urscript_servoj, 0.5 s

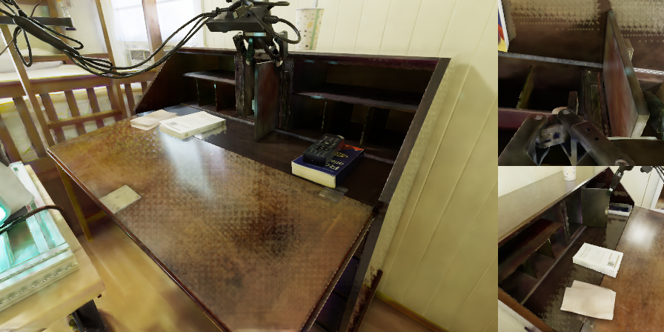R joints -6 8 -17 -121 29 148 -54, 611 -227 200, 42 6 -91, -17 99 -1, 63. Camera 67 -669 284, 65 60 -47, 68 -73 0
servoj([-0.1033, 0.1362, -0.3002, -2.1104, 0.5058, 2.5802, -0.9359])
rq_move(64)

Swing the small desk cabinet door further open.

servoj([-0.1350, 0.1834, -0.3021, -2.0405, 0.5487, 2.5271, -1.0101])
rq_move(65)
